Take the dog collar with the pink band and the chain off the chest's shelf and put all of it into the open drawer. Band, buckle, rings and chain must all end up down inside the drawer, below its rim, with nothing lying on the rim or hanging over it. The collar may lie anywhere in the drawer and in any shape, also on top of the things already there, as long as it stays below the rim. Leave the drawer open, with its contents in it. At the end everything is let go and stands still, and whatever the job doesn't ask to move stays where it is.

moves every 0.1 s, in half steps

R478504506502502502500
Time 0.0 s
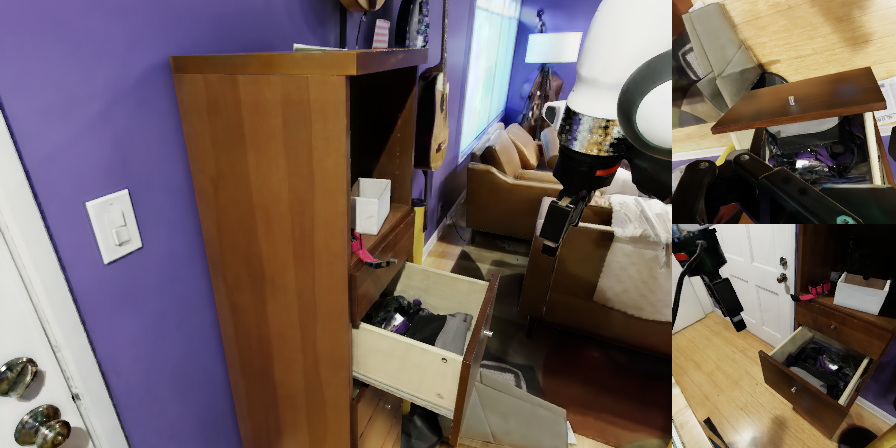C524 R587572387507597522430521431088e653511274

R459508512503506507500
R429514518504508511494
R410520523505512513494
R399520525505512515495
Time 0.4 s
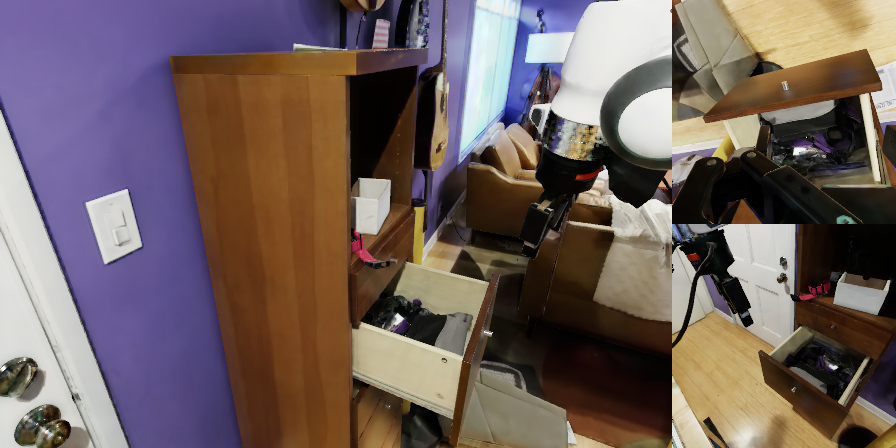C524 R581574388504597525428520433082e652510276

R396520528505514515500
R396518530505514515500
R396514530503514515500
R396512530503514517493
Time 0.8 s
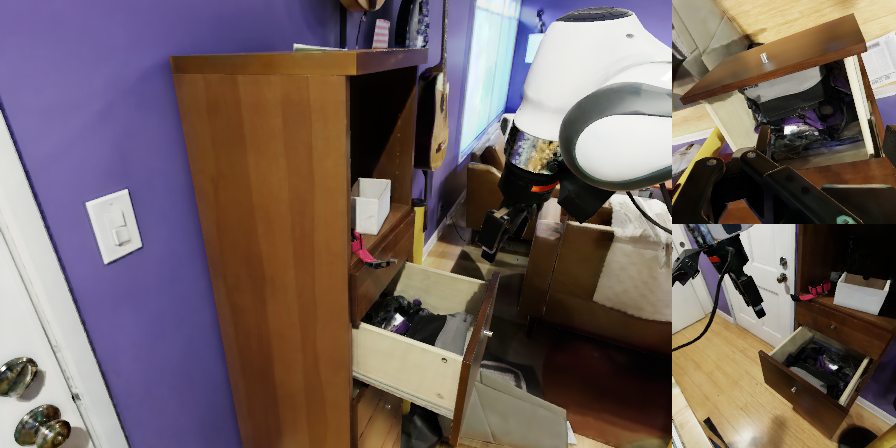C524 R567577391499596528424517438082e646508281

R394512532505514517493
R396512532505516517494
R394514532505516517500
R394514532503514517500
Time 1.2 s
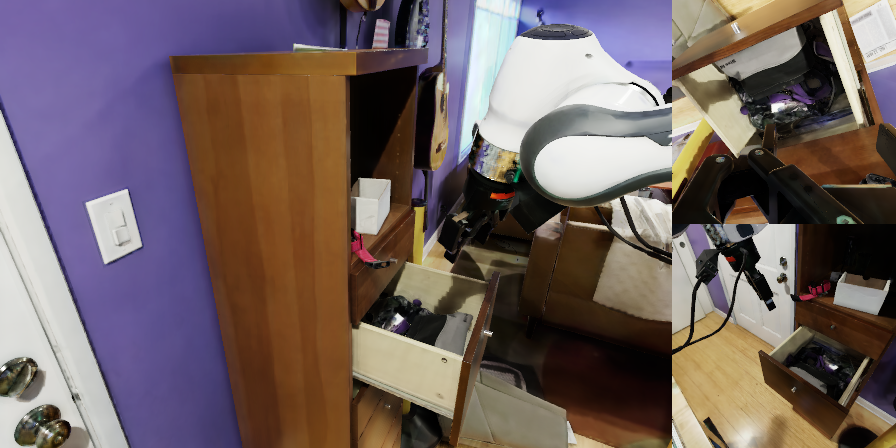C524 R551580396492595532418512444075e639506288

R394514532503514517500
R393514534503514515492
R393514534505514515492
R398512533503514515494
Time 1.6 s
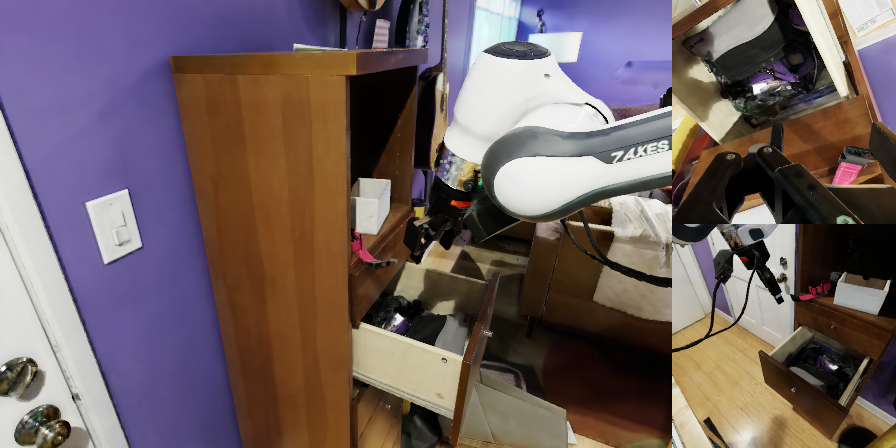C524 R538583399487593535414507449066e632505294

R421508527504512511500
R432506525502510511500
R442502523504508509500
R447500522505508507500
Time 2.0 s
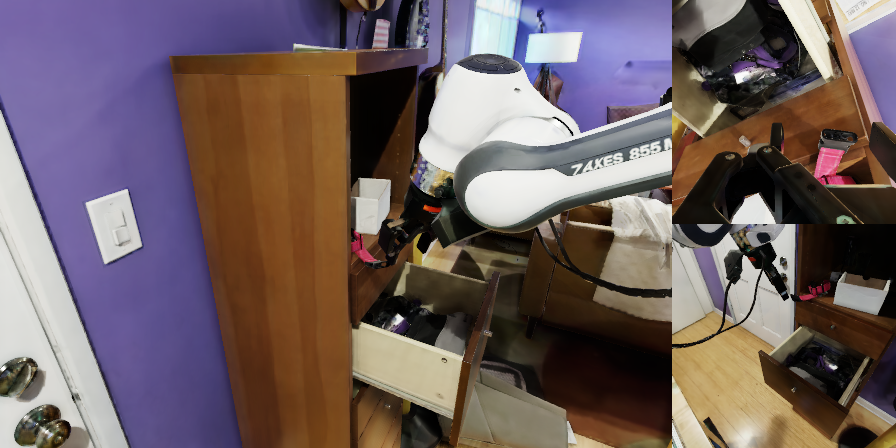C524 R529585401484592536412503452067e627505298

R451500519505508507500
R458500518503506505500
R464500517503506505500
R468498516504506503500
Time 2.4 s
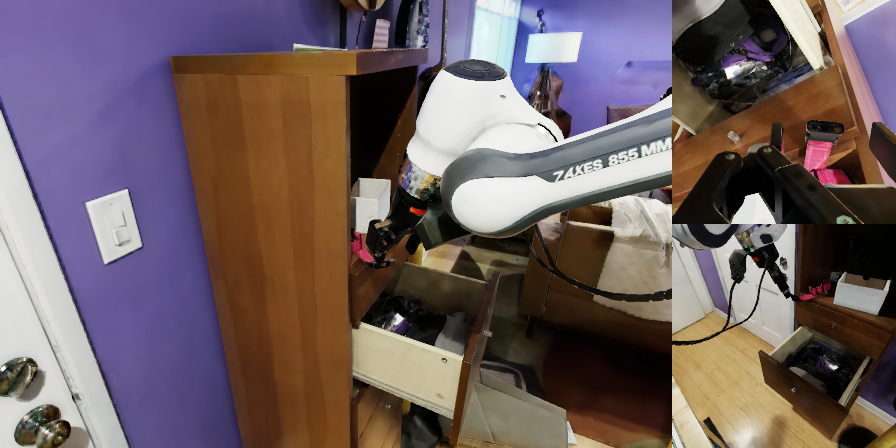C524 R524586403482591537411501454067e624506301

R470498516504504503500
R469498514504504503500
R471498515504504503500
R477498514504504503500
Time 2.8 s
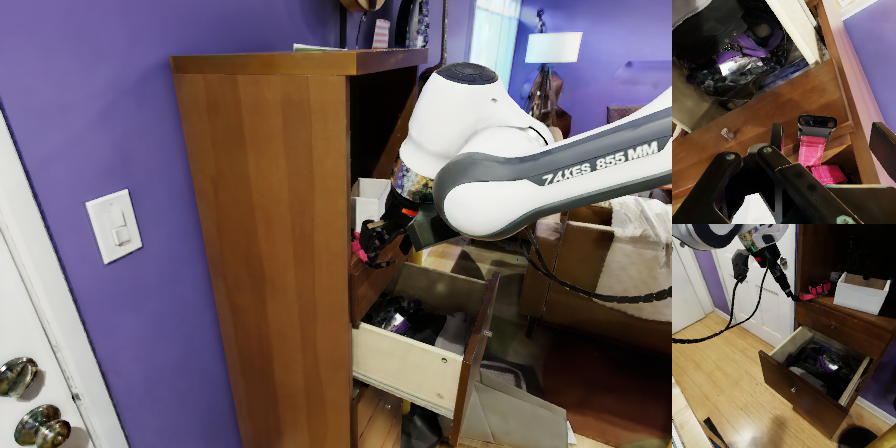C524 R521586404481591537411500455067e622506302

R482496511
R486496509
R488494508
R488494508
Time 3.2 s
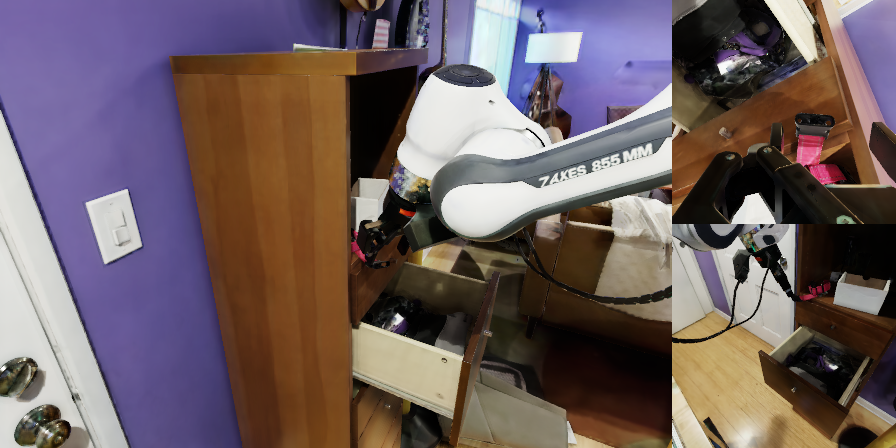C524 R520587404481591538410500456067e622506302

R490494508
R491496506
R493498505
R495500503
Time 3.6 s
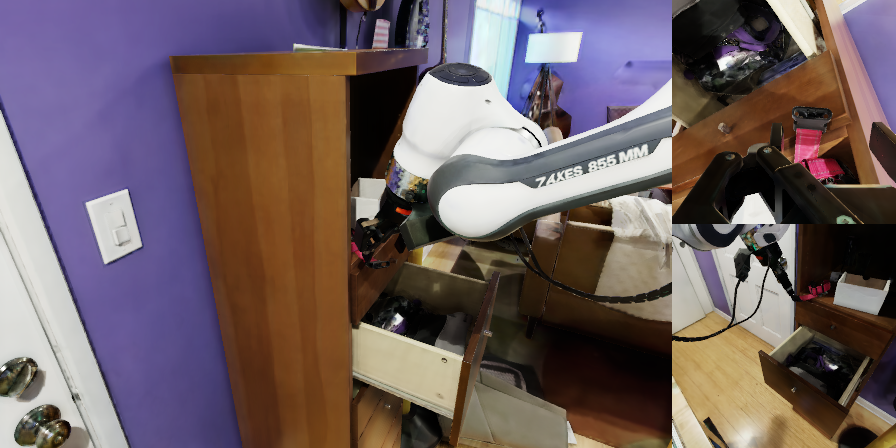C524 R519586405481590539410500456067e621506303

hold
hold
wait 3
R501510506
R501522515
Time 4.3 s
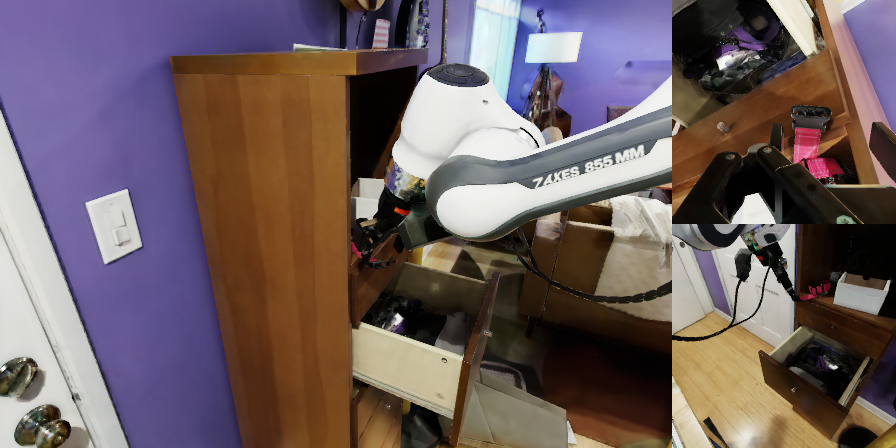C524 R519586405481590539410500456067e621507304

R500532522
R499538524
R501538525
R502530521
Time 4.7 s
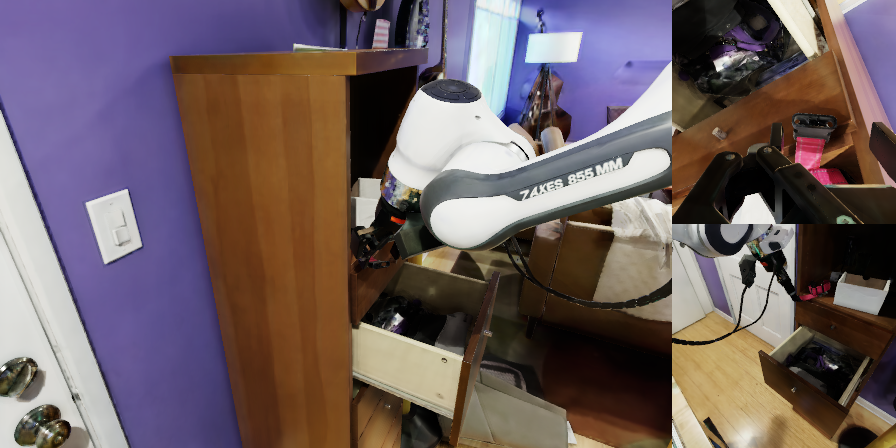C524 R518591407481590539410500456067e618507306

R502522519
R503518517
R503516517
R503516517
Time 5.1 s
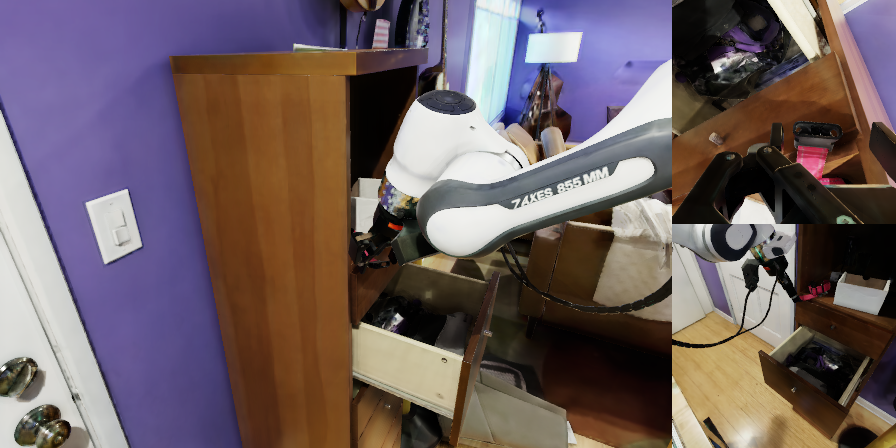C524 R517594408481590539410500456067e617508308

R503518517
R505514515
R505508513500502500460
R506502511500502500460
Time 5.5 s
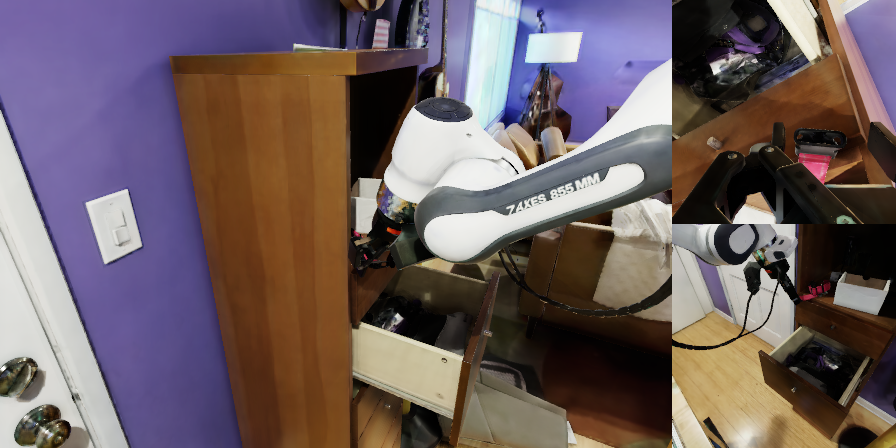C524 R517596409481590539410500456065e616508309

R506498509502502500460
R506498509502500500460
R506500509500500500460
R507500507500500500464
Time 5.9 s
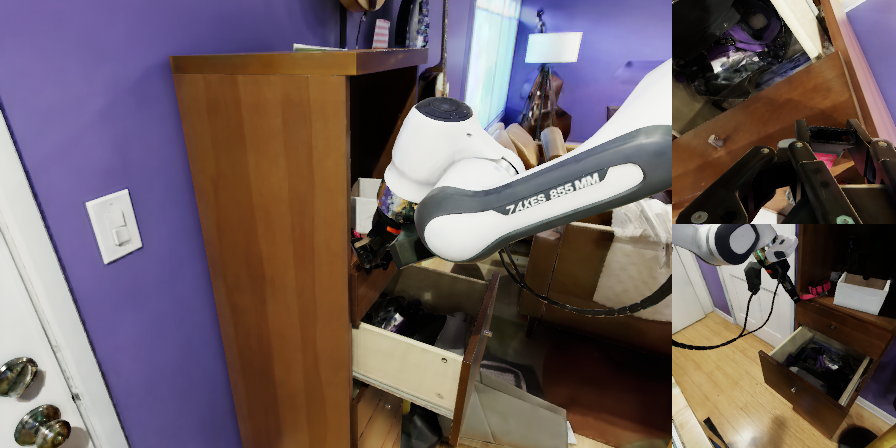C524 R517596410481590539410500456033e616508309

R505500505500500500468
R504502503500500500468
R502502500500500500468
hold
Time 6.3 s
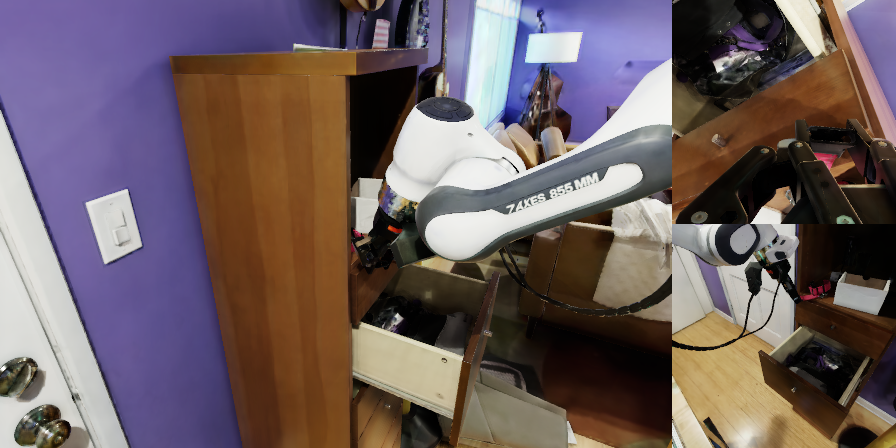C524 R517596411481590539410500457033e616508309

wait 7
R507488493
R512478490
R527452485500498500490
R541430480
R558410487495492497490
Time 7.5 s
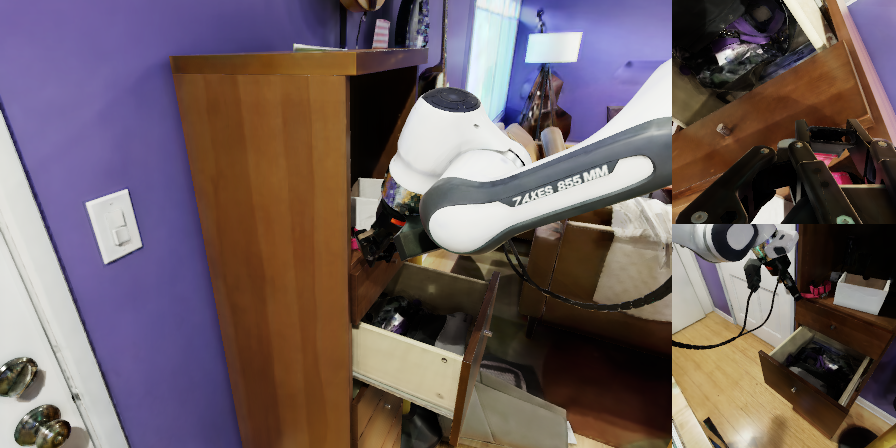C524 R518593411480589541410500457033e617508308

R569400491491488494490
R573394500489486494490
R572390506487484493490
R565394509487484493490
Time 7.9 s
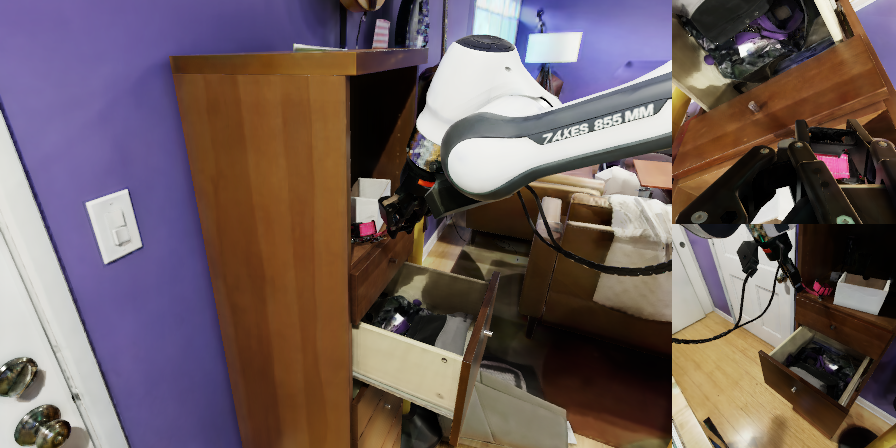C524 R529577413480591537412501452033e624506303

R559396510487482493490
R542410502489486496490
R528422493490490498490
R511448488492492498490
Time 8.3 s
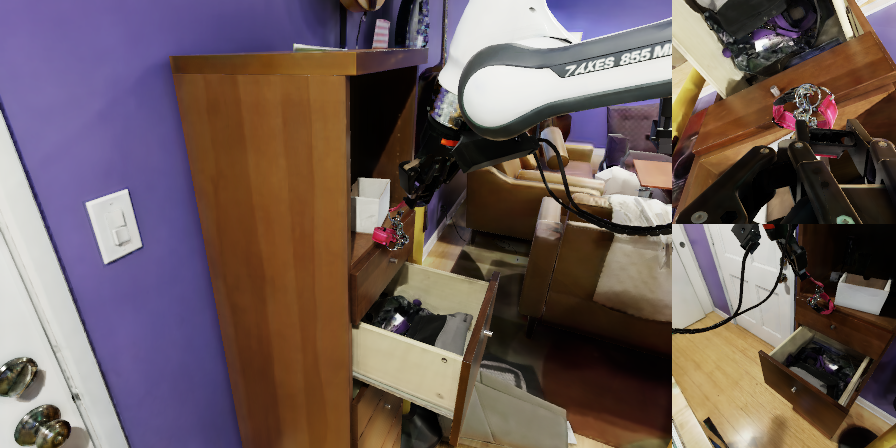C524 R536564416481592534415501448033e626506302

R503470484492494498490
R499484485494496501490
R499492485494496501490
R499492485494496501490
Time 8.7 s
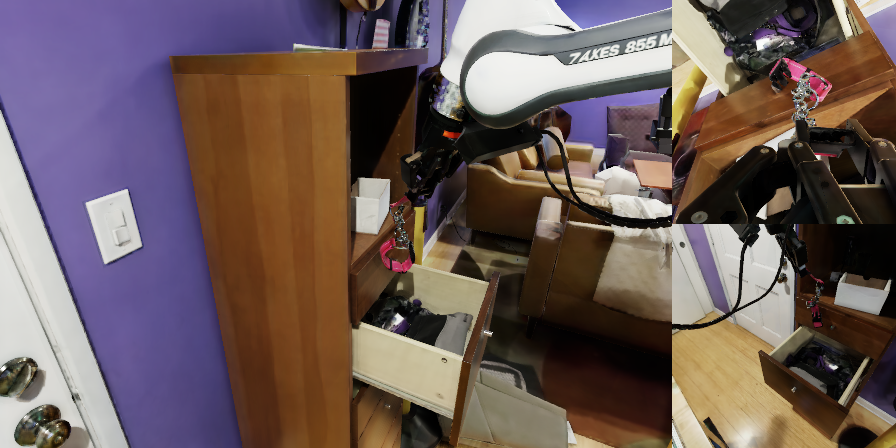C524 R537562416481592533415501447032e626506301

R499492485494496501490
R498490489496496501469
R499490494498498500469
R501494496498498500469
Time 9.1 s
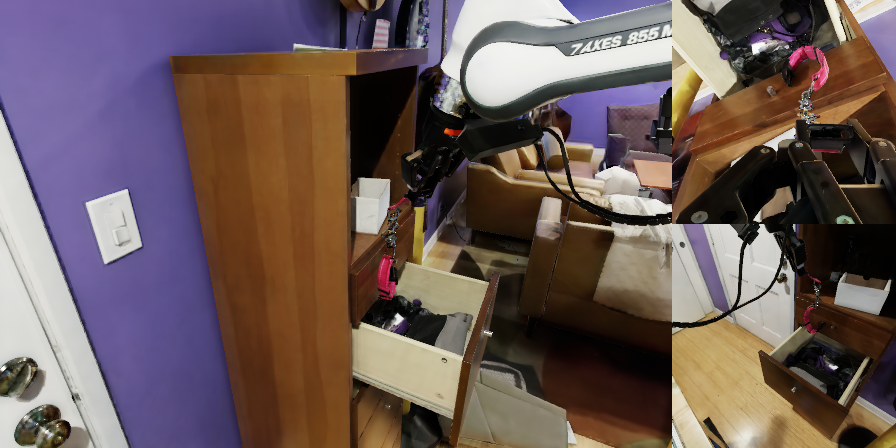C524 R536561414480593531416500446033e626506301

hold
hold
hold
hold
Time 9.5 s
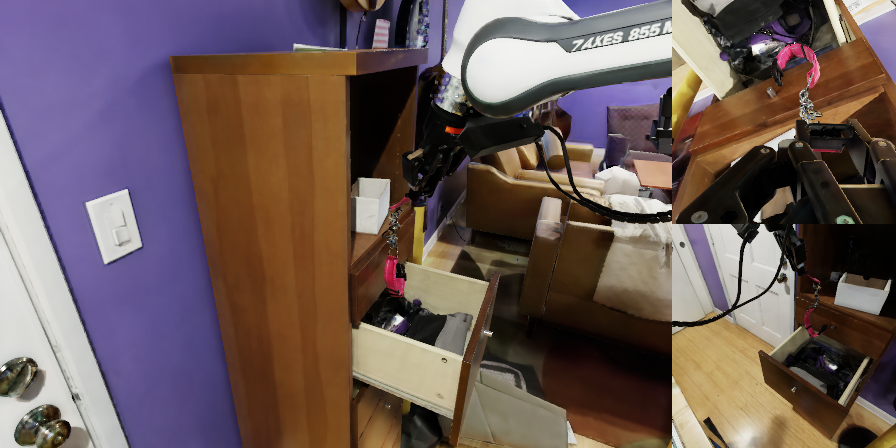C524 R537561414480593530416500445033e627506301

hold
hold
R511502508498498498490
R523504519495494497490
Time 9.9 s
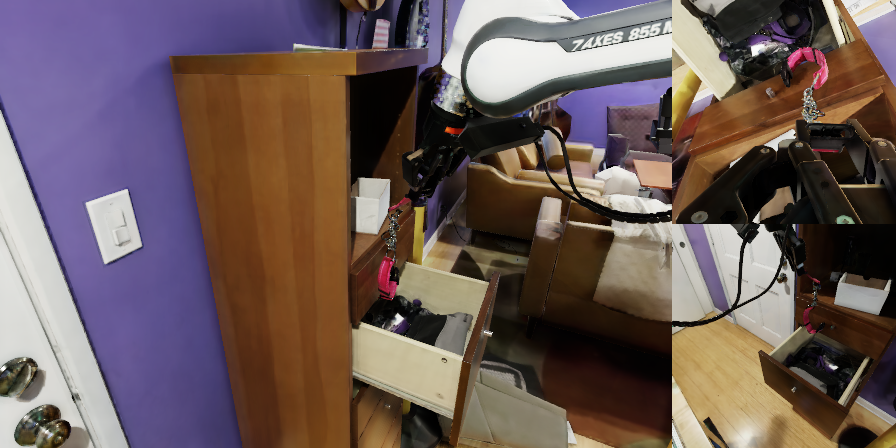C524 R537561414481594529417500445033e627506302

R542506535491486492490
R555506552488480489490
R563508564486476487490
R563510572484476487490
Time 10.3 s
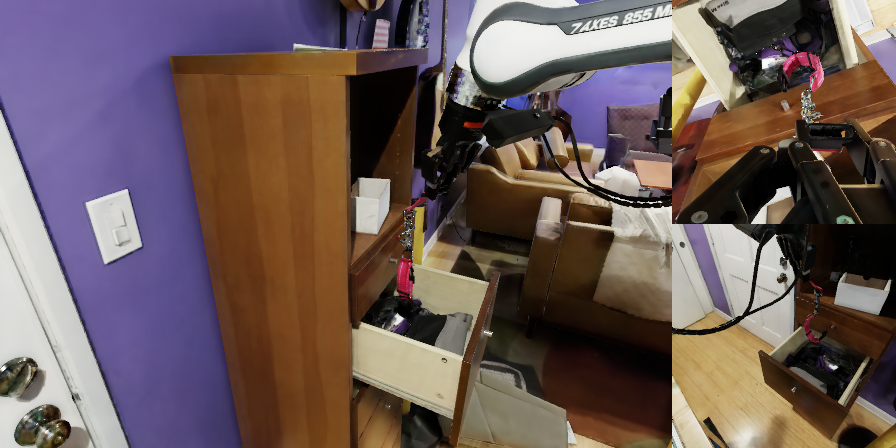C524 R546562419483596522423500437033e626506305

R556526568484474487490
R546540564485474485490
R531564551487476485490
R518582540489476485490
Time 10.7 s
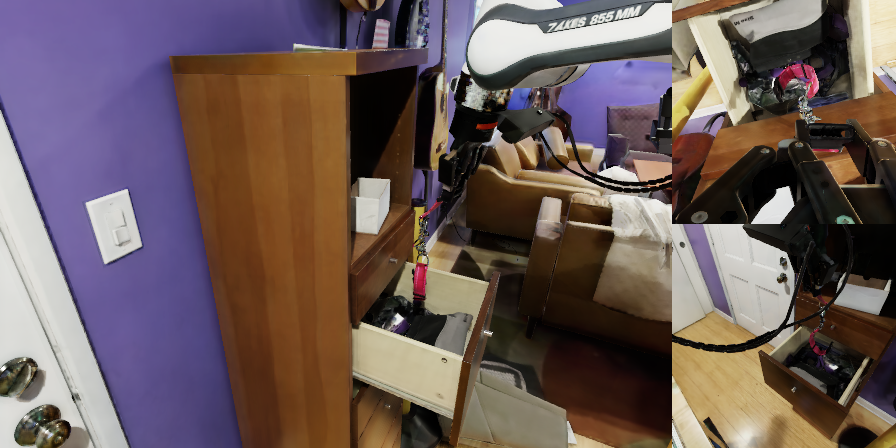C524 R554568425487598512432500427033e622508312

R509574528492482488490
R506580522492482490490
R505582517492484490490
R507580516494484491490
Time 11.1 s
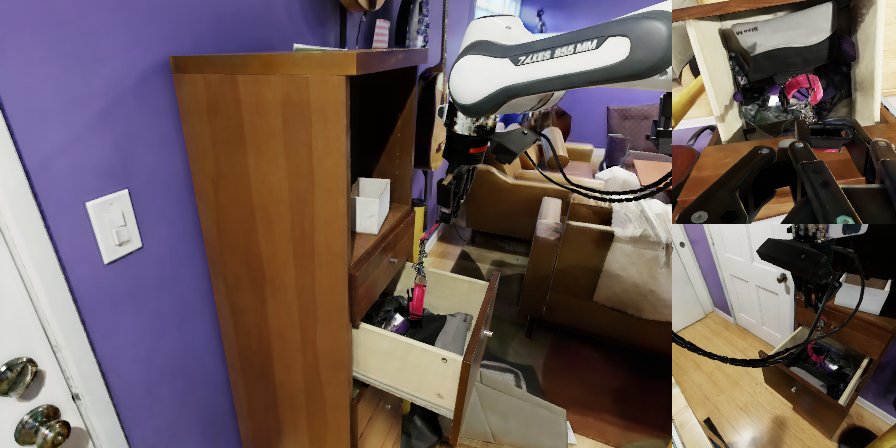C524 R555580427492600506440500420033e618510317

R509588514494484491490
R511596515494482491490
R511590515496484491490
R512594521497486493490
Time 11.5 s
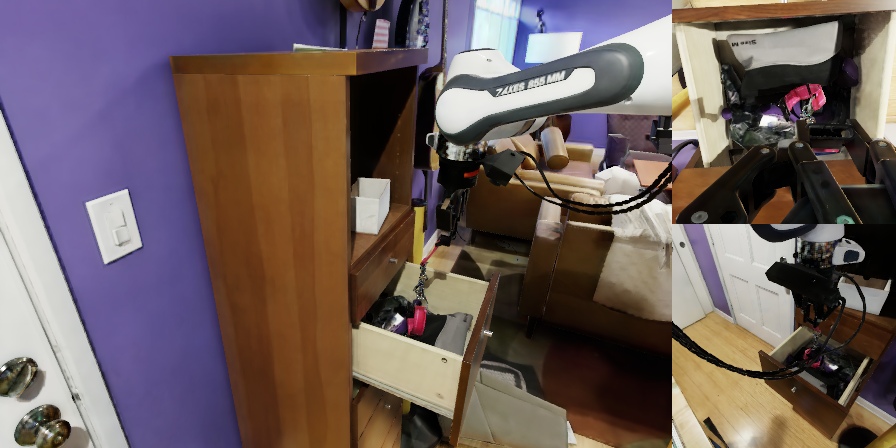C524 R556592426498600500447499415033e614512321

R514598523499488494490
R514590523501490496490
R515594526503494496490
R516596530
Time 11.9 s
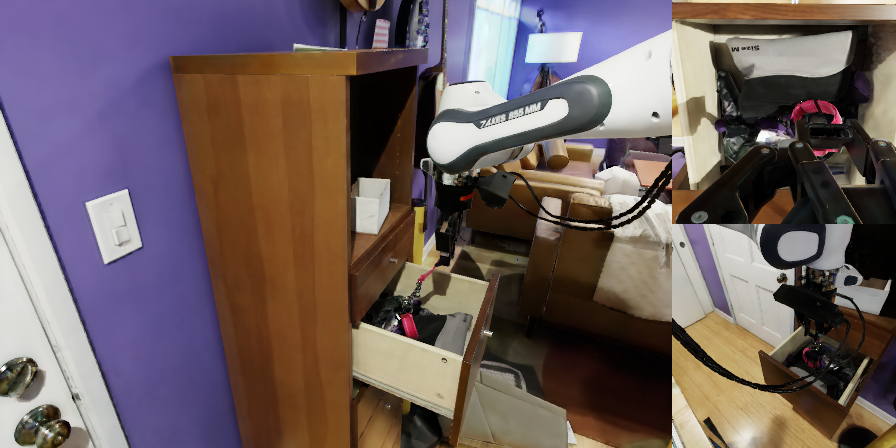C524 R557605428500600498452499412033e611514325

R517584528
R519588528
R518592530
R517580528
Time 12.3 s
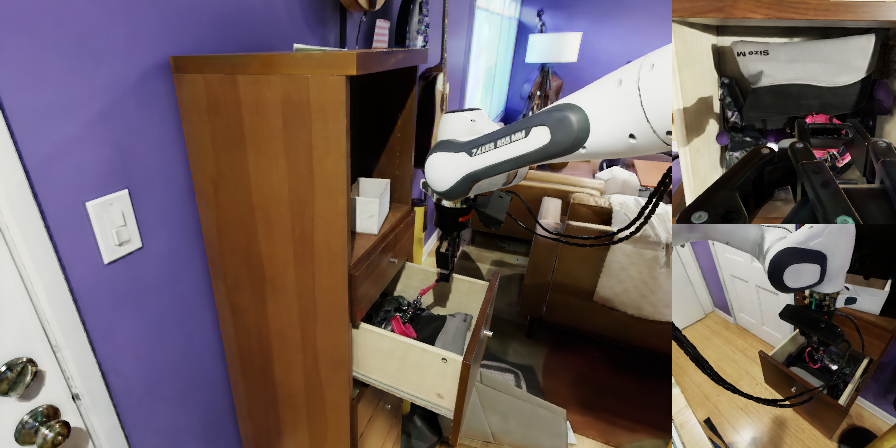C524 R559617431502600499452499412033e609516329

R517588528
R517592528
R513582525
R515588526
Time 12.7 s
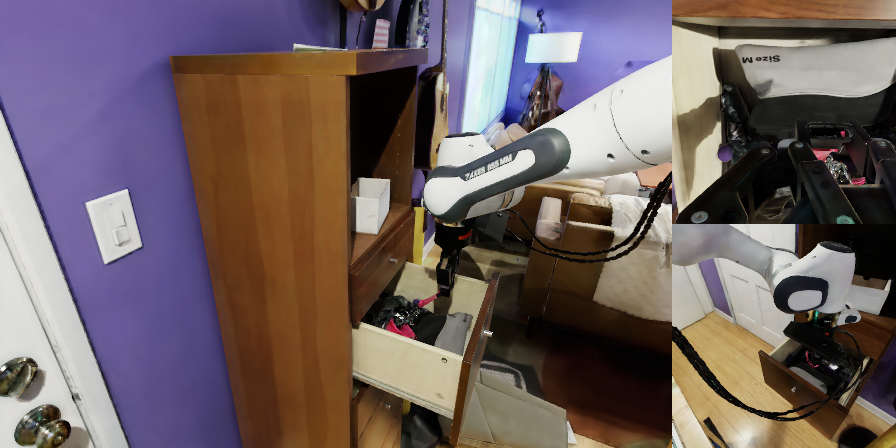C524 R561628434502600499452500412033e607519333

R513586527
R513582525
R510562520
R509552518
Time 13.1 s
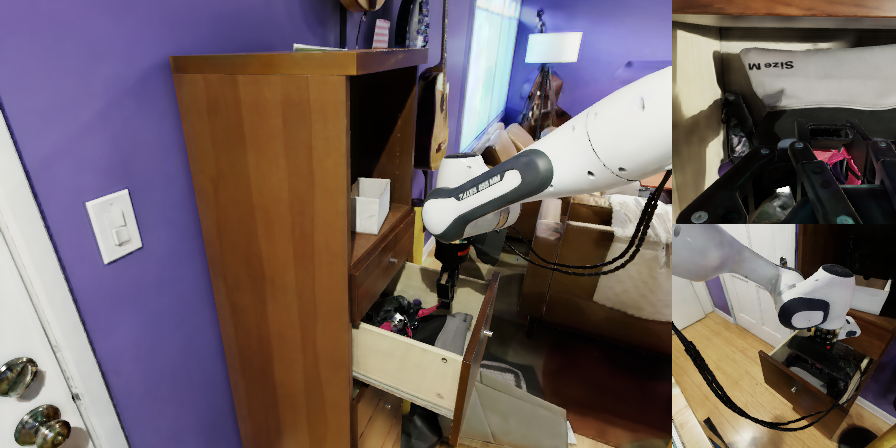C524 R562638436502600499452500412033e605523337

R507544516
R507542516
R505540515
R505538513
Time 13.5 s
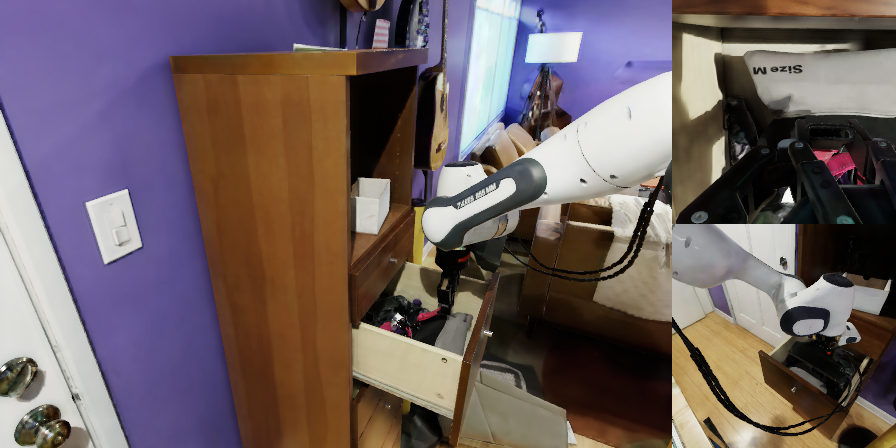C524 R563643437502600499452500412033e604524339

R504536513
R504532513
R504532513
R504530513
